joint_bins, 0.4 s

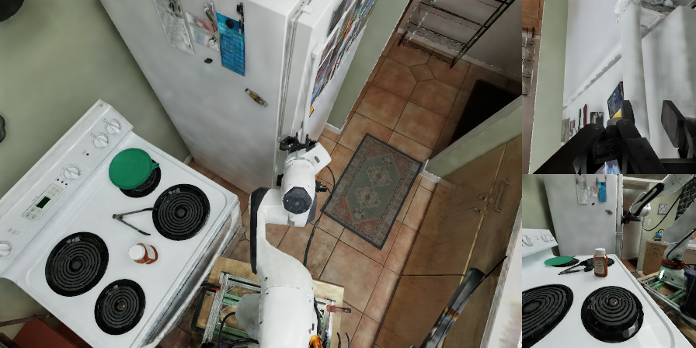R joints 2 -29 2 -148 -2 176 3, 567 44 330, 83 4 -56, -5 100 1, 31. Camera 101 75 1159, 34 8 -94, 23 -97 0

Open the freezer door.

128 129 128 128 128 128 128 83
